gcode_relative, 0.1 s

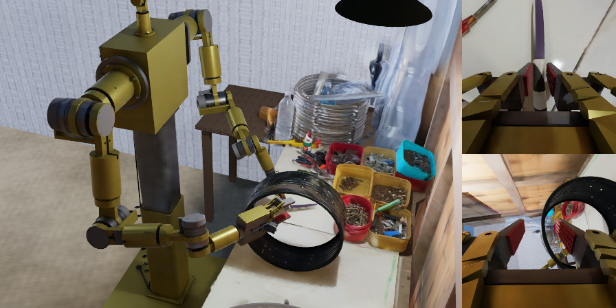R 560 -231 379, 53 84 -12, -15 -5 -99, 51. L 480 181 41, 34 17 -93, 43 -90 0, 22. Base. Camera 747 -1383 1374, -25 79 -56, 95 31 0

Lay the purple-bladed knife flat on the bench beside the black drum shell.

T1 G91 G1 X0.0 Y0.0 Z0.0 A0.0 B0.0 C0.0 S51.6
T2 G91 G1 X1.4 Y-6.5 Z10.9 A0.1 B-0.4 C-4.4 S0.0
